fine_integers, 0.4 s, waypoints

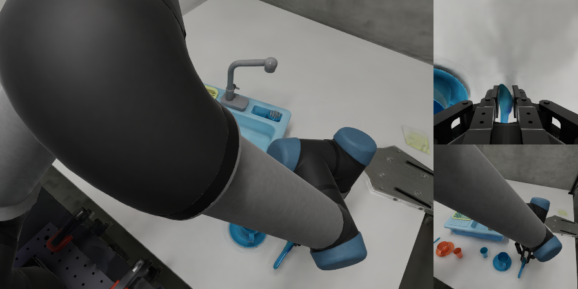R 464 -330 55, -37 0 -93, 0 -100 -1, 15. Camera 171 -317 742, 47 36 -81, 61 -79 0
46420,-33034,5538,-30810,-55,5905,1450

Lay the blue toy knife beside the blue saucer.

46387,-33068,3191,-30805,-28,5928,7
